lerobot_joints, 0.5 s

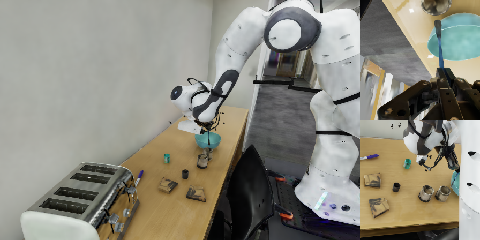R joints 29 32 -40 -121 -35 129 121, 498 -231 189, -25 -68 -69, 96 -28 -8, 7. Camera 240 706 607, 39 -85 -37, -90 -43 2
{"j1.pos": 29.5, "j2.pos": 32.0, "j3.pos": -39.7, "j4.pos": -121.3, "j5.pos": -35.1, "j6.pos": 129.0, "j7.pos": 121.4, "grip.pos": 8}

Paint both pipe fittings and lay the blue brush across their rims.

{"j1.pos": 29.8, "j2.pos": 30.4, "j3.pos": -40.2, "j4.pos": -122.4, "j5.pos": -35.6, "j6.pos": 129.2, "j7.pos": 121.4, "grip.pos": 0}
